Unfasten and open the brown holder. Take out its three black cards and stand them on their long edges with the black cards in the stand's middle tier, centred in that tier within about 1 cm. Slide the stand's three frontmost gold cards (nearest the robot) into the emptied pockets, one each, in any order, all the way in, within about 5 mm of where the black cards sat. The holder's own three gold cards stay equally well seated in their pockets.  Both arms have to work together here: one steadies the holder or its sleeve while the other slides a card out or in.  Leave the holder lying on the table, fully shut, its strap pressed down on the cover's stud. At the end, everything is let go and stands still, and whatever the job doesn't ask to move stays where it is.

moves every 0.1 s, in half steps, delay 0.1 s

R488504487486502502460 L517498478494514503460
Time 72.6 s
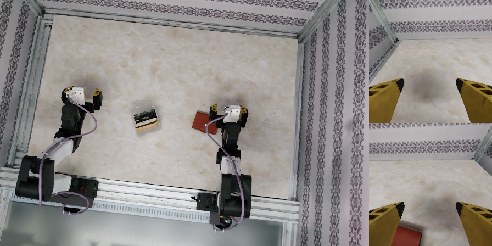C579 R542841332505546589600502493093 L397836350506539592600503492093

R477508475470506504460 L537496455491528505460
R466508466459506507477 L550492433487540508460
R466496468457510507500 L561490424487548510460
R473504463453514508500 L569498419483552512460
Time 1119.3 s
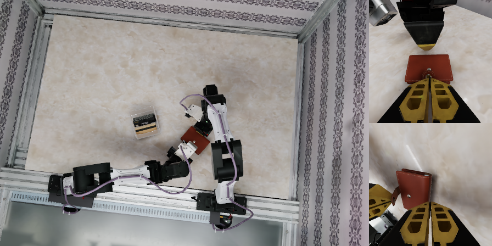C579 R517853309484595473556532577000 L503851294553558562575502434000

R505532493492500497500 L501502492
R505530495494500497500 L501502492
R505528495494500499500 L501502494
R505528495494500497500 L501502494
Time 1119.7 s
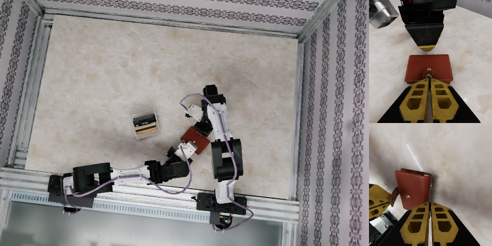C579 R517854309484594472556533576000 L503851294553558562575502434000

R505528495494500499500 L501502494
R506524497 L501502494
R504516500 L501502494
R504510500 L502500496
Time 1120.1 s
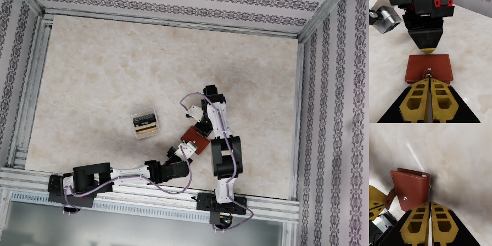C579 R518856308484594469556534575000 L503852294553558562575502434000

R502506498
R502506498
R502504498
R502502496
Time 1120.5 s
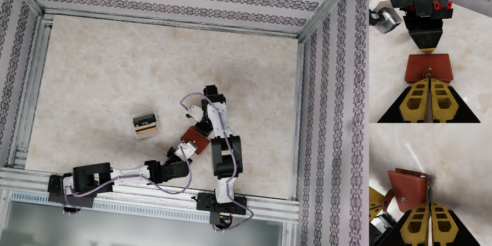C579 R518857309484594470556534575000 L503852294553558561575502434000

R502502496
R502500496
R500500496
R500500496
R502500496
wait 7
R497500494
R497500492
R495500491
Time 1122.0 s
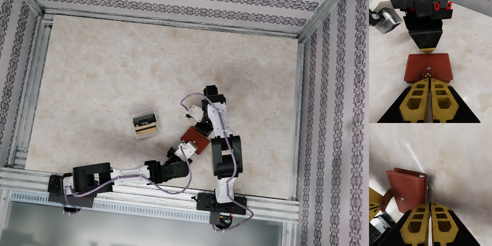C579 R518857309484594470556534576000 L503852294553559561575502433000

R495498489
R492498487
R492496487
R492494483
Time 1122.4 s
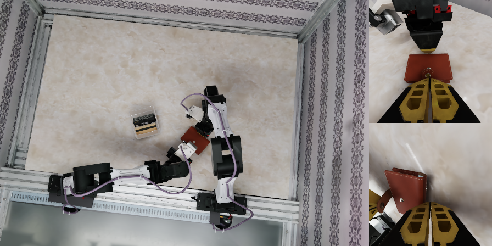C579 R518858309484594470556533576000 L503852294553559561575502433000

R490494481
R490494483
R490492483
R490492481
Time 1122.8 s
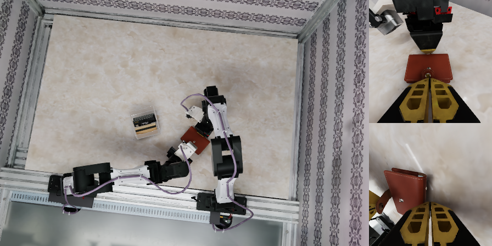C579 R518858309484594471556533576000 L503852294553559561575502433000

R490492481
R490492481
R490492481
R490492481
R490492483
R490492481 L503500506
R490492481 L505500509
R490492481 L507502511
R490492481 L510502515
R490492481 L510502517
R490492481 L513504521
R490492481 L515504522
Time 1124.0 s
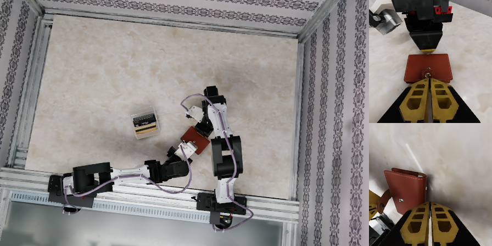C579 R518858309484594471556533576000 L503852294554559560574501433000

R490492483 L515504524
R490492481 L515504522
R490492481 L513504521
R490492481 L512502519
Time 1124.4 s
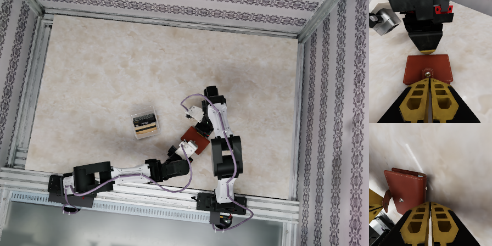C579 R518858309484594471556533576000 L504852294554560559574501432000

R490492481 L510502519
R490492483 L510502519
R490492481 L508502515
R490492483 L505496509
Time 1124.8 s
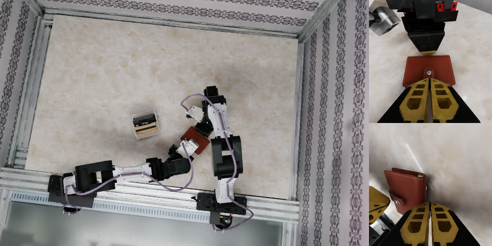C579 R518858309484594471556533576000 L505854296553560560574502433000

R490492481 L506492503
R490492481 L504492503
R490492481 L504494503
R490492483 L504494502
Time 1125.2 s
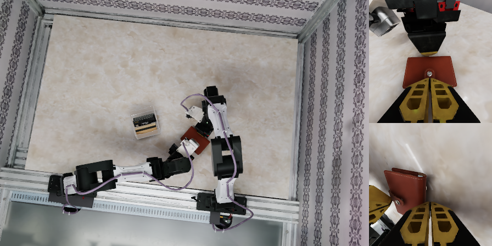C579 R518858309484594471556533576000 L505854297553560560574502433000

R490492483 L502494502
R490492483 L502494502
R490492483 L500494502
R490492483 L500496500
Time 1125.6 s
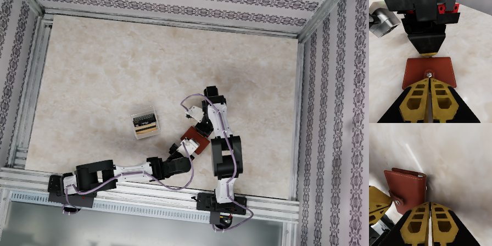C579 R518858309484594471556533576000 L505853297554559560574501433000

R490492483 L500496500
R490492481
R490492483 L502496502
R490492483 L503494506
R490492483 L505494507
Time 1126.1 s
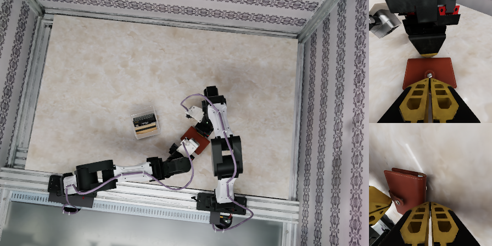C579 R518858309484594471556533576000 L505853297554559561574501433000

R490492483 L505496507
R490492483 L503500508
R490492483 L503504508
R490492483 L503508508
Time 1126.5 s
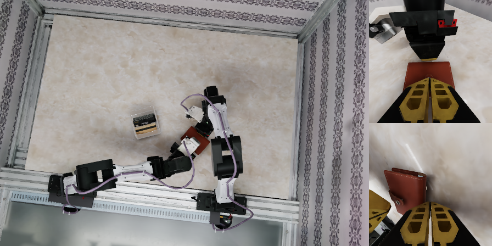C579 R518858309484594471556533576000 L507851298554557561575500433000

R490492483 L503510508
R490492481 L500510504
R490492483 L500510500
R490492481 L498510498
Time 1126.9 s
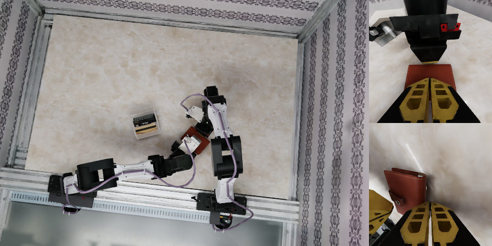C579 R518858309484594471556533576000 L507851300554557562575501434000

R490492483 L500508496
R490492483 L498510496
R490492483 L498510496
R490492483 L498510496
R490492481 L498508496
R490492483 L498506496
R490492483 L498506496
